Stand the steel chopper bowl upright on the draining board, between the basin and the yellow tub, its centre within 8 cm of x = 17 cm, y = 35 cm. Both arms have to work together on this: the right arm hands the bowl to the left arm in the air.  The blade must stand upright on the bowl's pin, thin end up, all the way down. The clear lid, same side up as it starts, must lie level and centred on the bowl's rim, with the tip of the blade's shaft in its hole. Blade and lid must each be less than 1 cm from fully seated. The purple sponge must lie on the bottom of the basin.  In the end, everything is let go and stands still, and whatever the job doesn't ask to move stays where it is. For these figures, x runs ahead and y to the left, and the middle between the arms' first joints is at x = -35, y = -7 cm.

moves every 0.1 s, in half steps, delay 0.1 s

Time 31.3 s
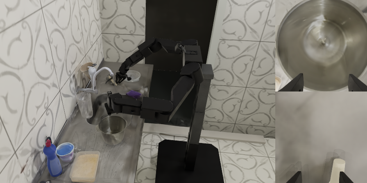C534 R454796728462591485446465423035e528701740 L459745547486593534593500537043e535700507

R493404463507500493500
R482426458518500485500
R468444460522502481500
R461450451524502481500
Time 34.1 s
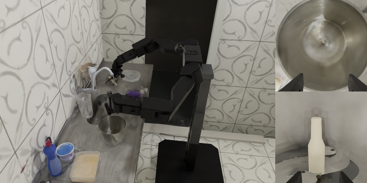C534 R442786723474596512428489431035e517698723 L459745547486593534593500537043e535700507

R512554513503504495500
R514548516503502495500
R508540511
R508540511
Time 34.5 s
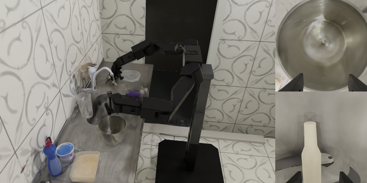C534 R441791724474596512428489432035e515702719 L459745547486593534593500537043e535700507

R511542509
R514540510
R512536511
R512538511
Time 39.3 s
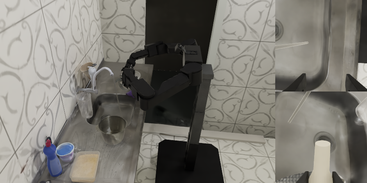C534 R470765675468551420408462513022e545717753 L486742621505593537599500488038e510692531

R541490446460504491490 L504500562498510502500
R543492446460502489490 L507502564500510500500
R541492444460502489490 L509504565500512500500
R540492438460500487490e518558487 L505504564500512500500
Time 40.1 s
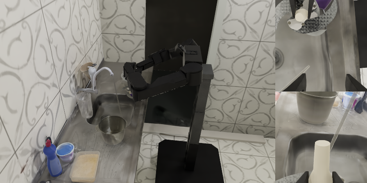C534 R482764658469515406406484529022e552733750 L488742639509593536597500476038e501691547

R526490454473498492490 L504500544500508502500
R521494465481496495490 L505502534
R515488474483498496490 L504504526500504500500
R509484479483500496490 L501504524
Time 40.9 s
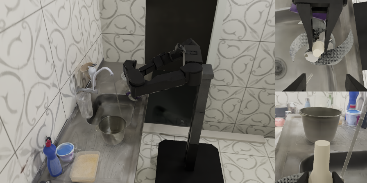C534 R487764650470499405405496530022e553740747 L489741647510593536596500471038e498689554

R513488478485498496490 L505504524e492490527
R509490481488500498490 L503504522e493490523
R506490487492500499490 L502502514
R505490489 L501500510
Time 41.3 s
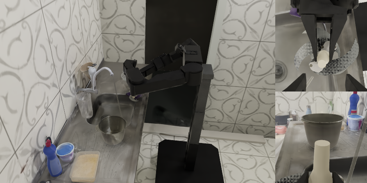C534 R488764648469495405405499531022e553742746 L489742649511593536595500470038e498688556

R505488491 L501502510
R505488491 L501502510
R505488491 L501502510
R503492492 L503502508
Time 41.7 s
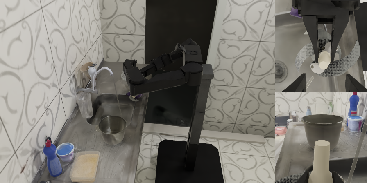C534 R489763648470494405405499530022e553742746 L489742649511593536595500470038e498688557

R501496494 L503502504
hold
hold
hold
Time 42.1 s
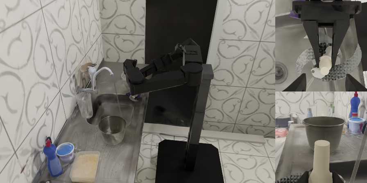C534 R489762647470493405405499530022e553742745 L490742650511593536595500469038e497689557

L500520500499500496500
L498540498499500492500
L497554496497500492500
L501554496497500492500
L504542497
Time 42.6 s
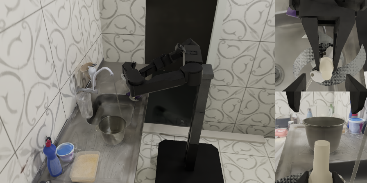C534 R489762647470493405405499530022e553742745 L489749650515592536595496469038e497692558

L500524498
L504522497
L502520500
L504524499
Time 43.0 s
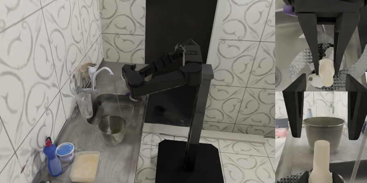C534 R489762647470493405405500530022e553742745 L489753650515592536595496470038e497695559

L504524497
L506522499
L504522499
L504520499
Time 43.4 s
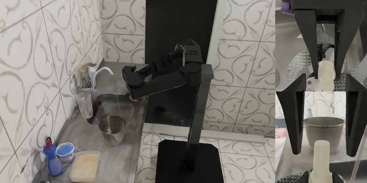C534 R489762647470493405405500530022e553742745 L489756650515592536595496469038e497697559

L504514497e502520498
L504508497e501516496
L504504499
L500496502
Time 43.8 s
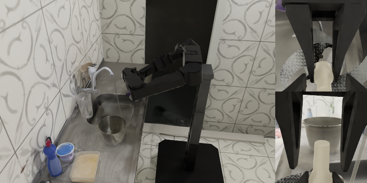C534 R489762647470493405405500530022e553742745 L490759649516593534595495469038e497699559

L498494502
hold
hold
hold
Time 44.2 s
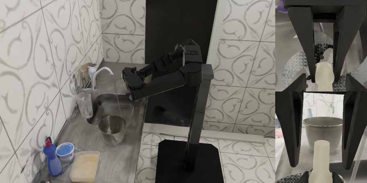C534 R489762647470493405405500530022e553742745 L489758649516592535595495469038e497699559

hold
L502502498500500500462
L500502498500500500462
L500500500500500500476
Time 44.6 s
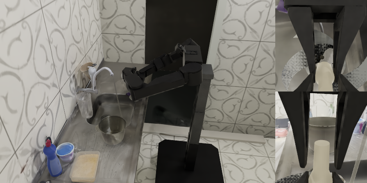C534 R489762647470493405405500530022e553742745 L489758649516592535595495469012e497699559

L500500500500500498488
L502500500500500498489
L500500498500500500489
hold
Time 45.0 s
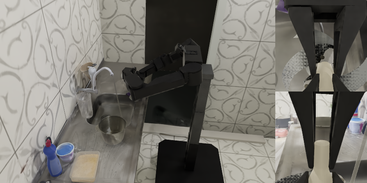C534 R489762647470493405405500530022e553742745 L489758649516592535595495469012e497699559

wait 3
R500500502500500500519
R500500502500500500519
R500500502500500500517
hold
R508502527 L493498481
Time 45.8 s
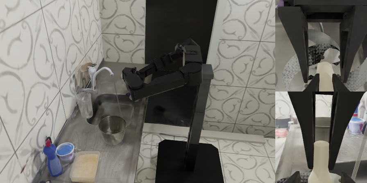C534 R489762647470493405405500530039e554742746 L489758649516592535595495469012e497699558

R517500552 L489494461
R521506576504502497500 L480488444500494500490
R520512584507504495500 L477482437500490500490
R515510581509506489500 L486474441500492502490
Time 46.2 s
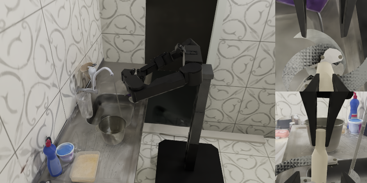C534 R492762657470493405405501530039e559738751 L487758641516592534595494471012e499698552

R515510579508508485500 L491464447501492504490
R511514581511510480500 L493458447503490504490
R511516579515512474500 L493458447501490504490
R511516579517512473500 L495458446501488504490
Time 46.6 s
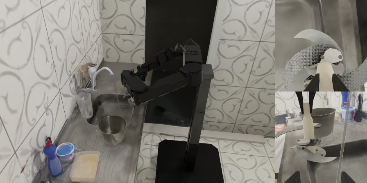C534 R493763672463503407408513537039e566732759 L486753630514593535597494477012e503695543

R513514577515512476500 L495458448501488504490e529484446
R509512580515512476500 L497458446501490504490e533486447
R509512580517510475500 L495462448503488504490
R505508580517510475500 L495466446500488502490
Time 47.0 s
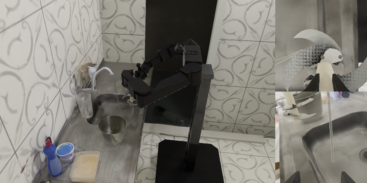C534 R496767685458519411415527546039e572724764 L486748621510593535599495484012e509692533

R499504583515512478500 L490462445501488504490
R500508587515514478500e531462520 L484464444501486506490
R498512591517518477500e533464518 L486468443501486504490
R497512595515522480500 L484472442500488502490
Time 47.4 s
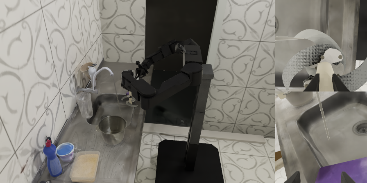C534 R497768698457533416424537553039e577717768 L484743610506593535600496493012e515690525

R499514597515522480500 L482474444503488504490
R499516597513524480500 L476476443503484504490
R501516597514528482500 L471478439501484504490e534478467
R501512597514528482500 L467480440501484504490e530478472
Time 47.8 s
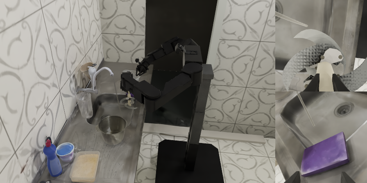C534 R497770713450545426439543567039e582711770 L481740600503593536600497500012e520688519

R507512594514526482500 L465486438501484504490
R504512590512526482500 L469498436500484500490
R505510592512526482500 L467500436500484500490
R505512596514528484500 L467498436500484502490
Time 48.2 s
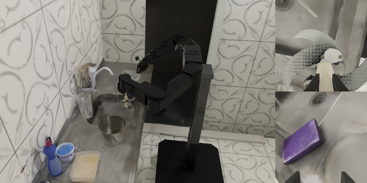C534 R498773727446556437456545578039e587706772 L476739590499593536600499507012e525686515

R504510600514528484500 L467498436500482502490
R505508598512528484500 L467498434500482502490
R501508599512530486500 L465498434500484502490
R503508598513530488500 L465500434500484502490
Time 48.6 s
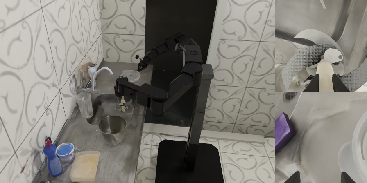C534 R499776741443566451476544586039e590702773 L471739580496593537599499515012e528686512

R503508598511530488500 L467500434500482502490
R505510598511532490500 L468500432500482502490
R506512600511532494500 L468500432500484502490
R507514598509532495500 L466500432500482502490
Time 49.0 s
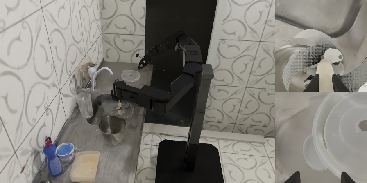C534 R499778755439571465496541591039e592701773 L466739570492593537597499523012e531686510

R510520600509534493500 L466498432500482502490
R512514571507522495500 L479498452500488500490
R515514565507520495500 L480498456500488502490
R517516566507522493500 L480498460500490502490
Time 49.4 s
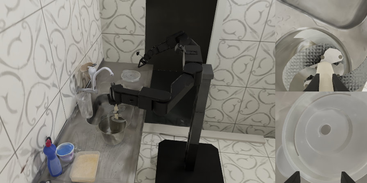C534 R499780766436573477511539592039e592700773 L462739562489593536596500529012e532686509

R517518568507522493500 L480498454500488502490
R515512552505516495500 L485498464500490502490
R516512546505512495500 L490496469500492502490
R514512544505512495500 L490496473500494500490
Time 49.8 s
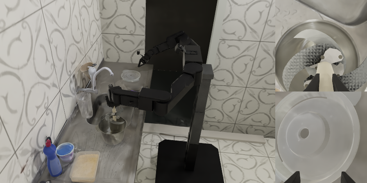C534 R499782773436575484520537591039e592700773 L459739557488593536594500533012e532686509

R514512546505514495500 L488498471500492500490
R514512541503512495500 L489498475500492502490
R513512535503510495500e508508499 L491496481
R513512537503510495500e508508499 L493496481
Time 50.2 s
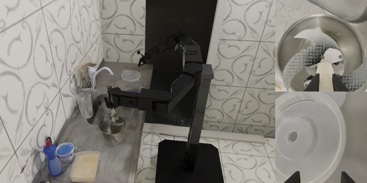C534 R500783778436576489526535590039e593700773 L458739554487593536594500535012e532686509

R509508535504510497500 L491496477500494502490
R504506532504508499500 L491496479500494502490
R503506522504506499500 L494496485
R504506518 L494498487
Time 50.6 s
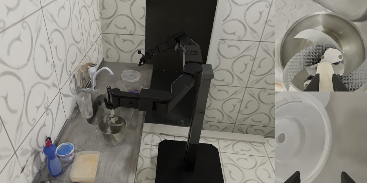C534 R501783781436576492530534589039e594701773 L457739552486592535593500536012e532686509

R504506512 L497496490
R503506510 L497496490
R503506510 L497496492
R503506510 L497496492
R503506510 L497498492
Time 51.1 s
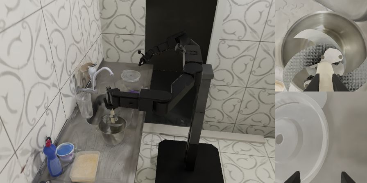C534 R501784782436577493531534589039e594701773 L457739552486592535593500536012e532686509

R503504506 L499498494
R501502504 L499498496
hold
hold
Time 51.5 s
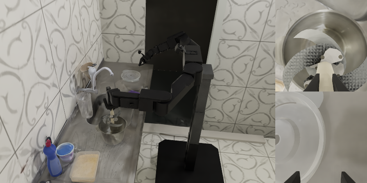C534 R502784782436577494531533589039e593702773 L457739551485592535593500537012e532686509

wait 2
R490512499 L501522504
R480526499 L499544508
R467536496 L502562514
R465536497 L502566518497502496490
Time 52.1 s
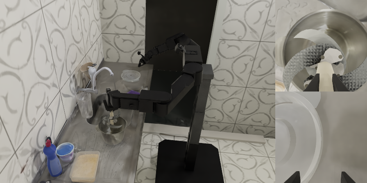C534 R499789782437577494532533589039e590705772 L456745551484592535592502538012e532688509

R464534503 L501562522
R462530505 L500562528
R473512508 L500540528
R475508506 L500536528
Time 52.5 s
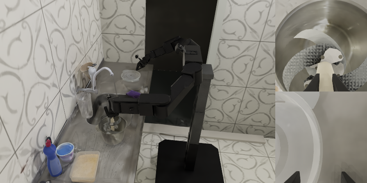C534 R494797781437577494532533589039e584713770 L457756551485593533592501539012e531691510

R475508508 L495536521
R470514502 L498544518
R477504497 L501532520
R482500502 L498522518
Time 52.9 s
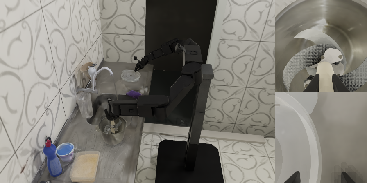C534 R491801781437578494532533589039e581716769 L457762552485593534592501538012e530694510

R483496508 L497520519
R480500503 L498526518
R479500497 L498524518
R480498501 L497520519
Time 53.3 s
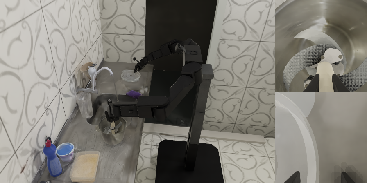C534 R490803782437578495533533589039e579718768 L457765552485593534592501538012e529695511

R480500501 L497520519
R481502497 L497522519e491520507
R485504494 L498516518e491518507
R488504489 L499510520
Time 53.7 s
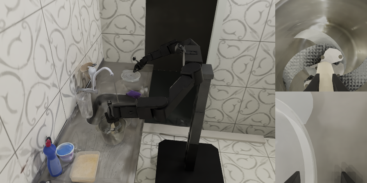C534 R488803783437577495532533589039e578718768 L456768551484593534592501539012e529697511

R500500500500500500500 L500500500500500500490
R500500500
hold
L499502504
L499502504
R495498497 L499504510
R491496491 L498506516
R488494487 L501508520
R486494484498498500500 L503508522
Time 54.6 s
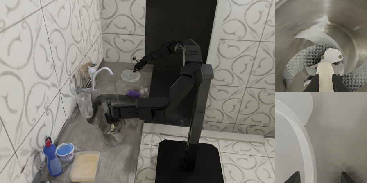C534 R488803783437577495533532589039e577719768 L456768551483593533591502540012e529697511

R490496485 L503506522
R490496487 L503504522
R490496485 L503504520
R490496485 L503504520
R490496485 L503504520
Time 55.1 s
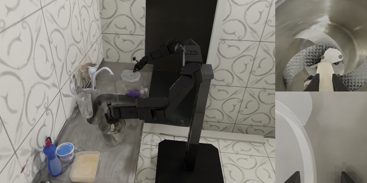C534 R488803783437578495533532589039e577719768 L456768552483593533591502540012e529698511

R490498487 L502504518
R490498489 L501502510
R495498493
R497498496
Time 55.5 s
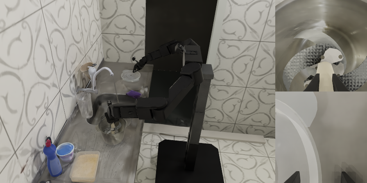C534 R487803782437577495532533589039e577719767 L456769554484593534592501539012e528698512

hold
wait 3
R500498498500500500461 L502506502
R500498498500500500461 L503512504
R503500504500500500476 L503514504
